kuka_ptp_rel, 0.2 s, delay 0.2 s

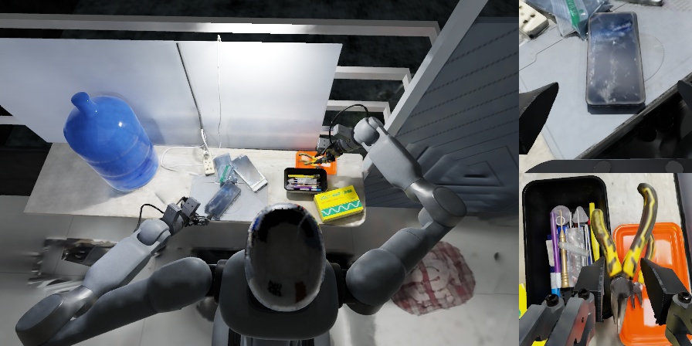R joints 11 41 -49 76 26 -23 -66, 564 -174 142, 9 49 -86, 99 -13 3, 32. L joints -32 21 100 -130 -54 15 7, 334 290 119, 60 -39 -70, -56 -83 -2, 97. Camera -93 31 1272, 46 3 -89, 4 -100 -1

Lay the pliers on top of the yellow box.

R: PTP_REL {A1 -3.86, A2 -5.28, A3 2.02, A4 5.80, A5 4.20, A6 -3.15, A7 6.76}
R: GRIP(0.0)
L: GRIP(98.4)
